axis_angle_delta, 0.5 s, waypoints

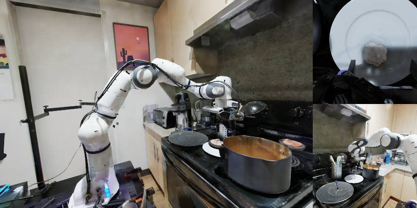R 684 -165 110, -2 1 -100, 19 98 1, 84. Camera 12 -668 395, 43 90 -9, 90 -43 -7

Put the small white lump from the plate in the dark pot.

position: 1.0 -0.5 -0.5; rotation: -0.58 -0.82 0.02 1.5; gripper: 8.4
